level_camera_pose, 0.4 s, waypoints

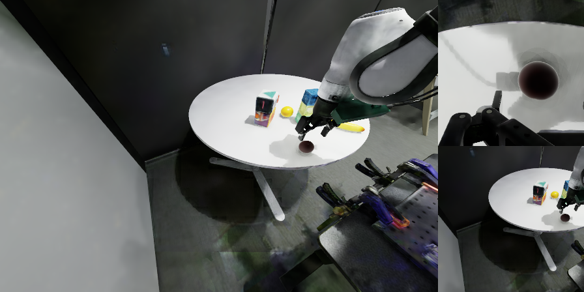R 323 383 388, 1 100 0, -99 1 -17, 88. Camera 455, -6 71 70, 100 8 0
R581596347501600500401501483088

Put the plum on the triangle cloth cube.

R580595347500600499401500484088
